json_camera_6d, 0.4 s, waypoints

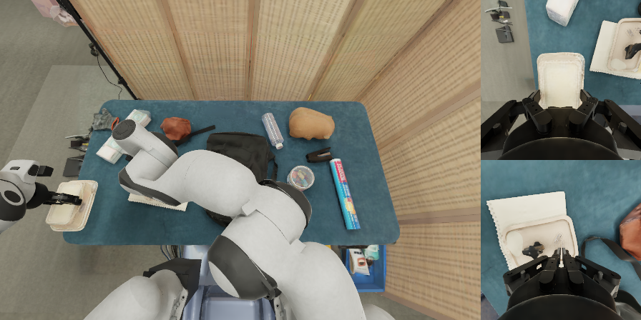R -321 32 827, -1 36 93, 28 -90 34, 4. L -596 144 651, -4 36 93, 100 2 4, 85. Camera 835, 1 -36 -93
{"right": {"position": [-0.321, 0.032, 0.827], "rotation": [-0.961, -0.262, 0.090, 0.277, -0.897, 0.344], "gripper": 0.004}, "left": {"position": [-0.596, 0.144, 0.651], "rotation": [0.007, -0.932, 0.364, 0.999, 0.021, 0.035], "gripper": 0.085}}

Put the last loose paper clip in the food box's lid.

{"right": {"position": [-0.320, 0.032, 0.826], "rotation": [-0.962, -0.259, 0.089, 0.274, -0.897, 0.347], "gripper": 0.002}, "left": {"position": [-0.596, 0.144, 0.651], "rotation": [0.007, -0.931, 0.365, 0.999, 0.022, 0.035], "gripper": 0.085}}
